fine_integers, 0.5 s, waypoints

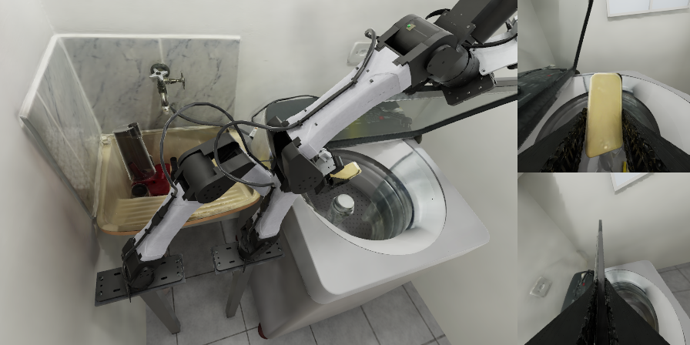R 40 -555 709, 11 -95 -31, -92 2 -40, 10. L 106 -454 358, -12 -99 -1, -98 12 -13, 45. Camera -255 15 904, 58 -30 -76, -29 -94 15
4035,-55531,70926,12657,-17503,13714,1037,10576,-45418,35783,10518,-13640,12138,4453

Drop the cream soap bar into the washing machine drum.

3641,-56239,70413,12443,-17695,13529,0,10725,-46166,36568,10640,-13517,12271,3272
